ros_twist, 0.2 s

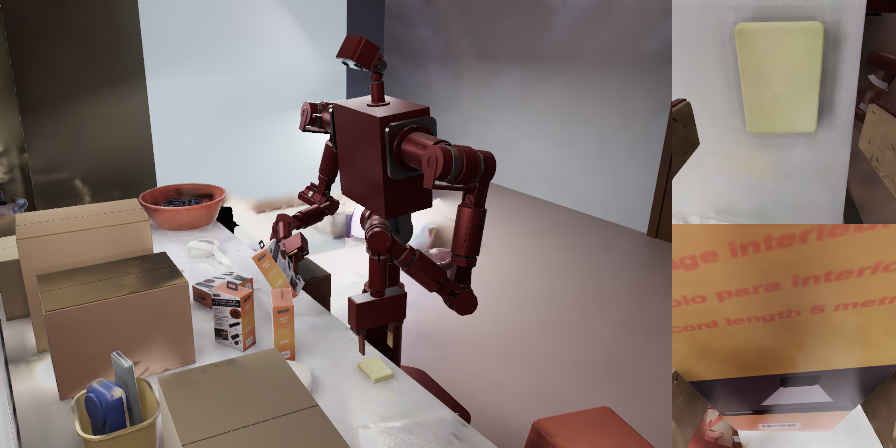R 334 -10 120, 32 90 -28, 73 -43 -54, 52. L 257 401 82, 0 0 -100, -100 1 0, 74. Base. Head 0 60. Camera 926 1548 889, -41 -85 -34, -90 44 0

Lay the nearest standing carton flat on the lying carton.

right_twist: {linear: {x: 0.026, y: -0.047, z: -0.005}, angular: {x: 0.15, y: 0.29, z: -0.20}}
right_gripper: {position: 0.041}
left_twist: {linear: {x: 0.000, y: 0.000, z: 0.000}, angular: {x: 0.00, y: 0.00, z: 0.00}}
left_gripper: {position: 0.074}
cmd_vel: {linear: {x: 0.000, y: 0.000}, angular: {z: 0.00}}
head: {pan: 0.00, tilt: 0.00}
